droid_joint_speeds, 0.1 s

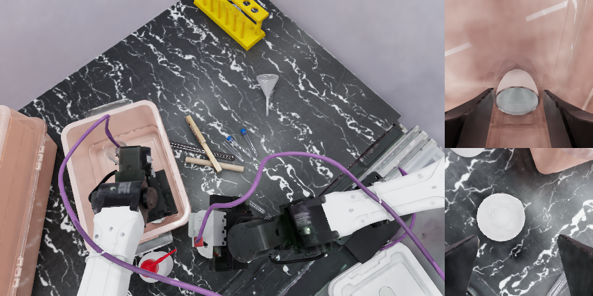R joints 64 78 39 -6 13 11, 174 -11 76, 49 52 -70, 75 -66 3, 89. L joints -37 117 86 -50 -3 -16, 308 72 39, 15 -5 -99, -36 -93 -1, 57. Camera 152 6 776, 23 -20 -95, -66 -76 1

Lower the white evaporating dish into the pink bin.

[0.02, 0.10, -0.06, 0.17, -0.06, -0.02, 0.03, 0.00, 0.00, 0.00, 0.00, 0.00, 0.00, 0.37]
